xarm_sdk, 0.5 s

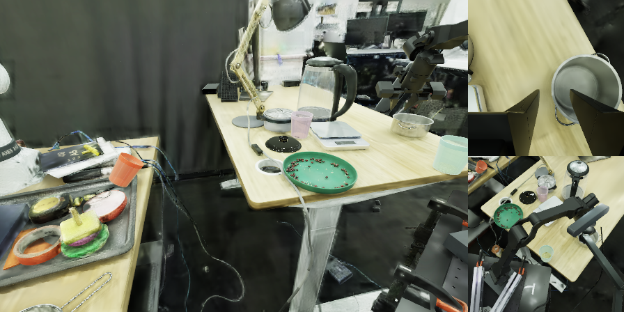R 488 -175 98, 38 -19 -91, -43 -90 1, 40. Camera -156 554 337, 86 -18 -48, -21 -98 -2
arm.set_servo_cartesian([488.0, -175.1, 97.8, 179.6, -25.0, -25.6])
arm.set_gripper_position(392)

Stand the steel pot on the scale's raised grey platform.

arm.set_servo_cartesian([494.8, -178.2, 78.8, 179.9, -25.2, -26.9])
arm.set_gripper_position(285)
